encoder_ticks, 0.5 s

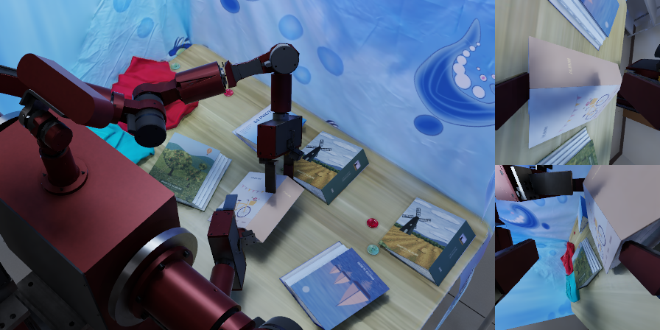R joints 59 -111 -94 -121 47 42 5, 304 -73 123, 81 53 -26, -10 -31 -95, 92. L joints -145 -128 103 -39 -31 107 28, 449 -82 112, -48 -41 -78, -82 -12 56, 92. Camera -256 -593 1300, 46 40 -79, 65 -76 0
2724,787,975,671,2587,2528,2108,92,395,586,3224,1603,1698,3263,2361,92

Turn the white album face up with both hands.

2726,819,909,620,2488,2505,2012,91,422,629,3183,1481,1606,3363,2542,92
